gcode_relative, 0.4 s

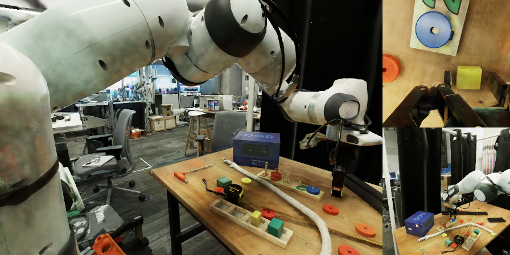R 741 -189 19, -1 0 -100, 98 17 -1, 47. Camera 34 -300 355, 64 74 -21, 75 -66 -3

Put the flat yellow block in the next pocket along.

G91 G1 X0.0 Y0.0 Z0.0 A0.0 B0.0 C0.0 S46.8
